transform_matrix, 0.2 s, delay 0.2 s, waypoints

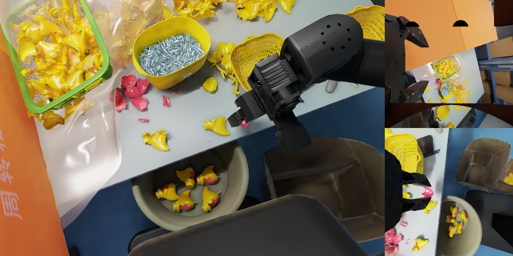R 337 -199 62, 14 -2 -99, -17 99 -4, 37. L 369 343 531, 54 -12 -83, -27 -96 -3, 108. Camera 139 7 753, 29 -9 -95, -30 -95 0
right matrix: -0.977 -0.166 0.136 0.337 -0.169 0.985 -0.016 -0.199 -0.131 -0.039 -0.991 0.062; gripper: 0.037
left matrix: 0.795 -0.268 0.545 0.369 -0.240 -0.963 -0.123 0.343 0.558 -0.033 -0.829 0.531; gripper: 0.108

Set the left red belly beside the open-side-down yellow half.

right matrix: -0.976 -0.170 0.140 0.340 -0.174 0.985 -0.018 -0.206 -0.134 -0.042 -0.990 0.032; gripper: 0.000
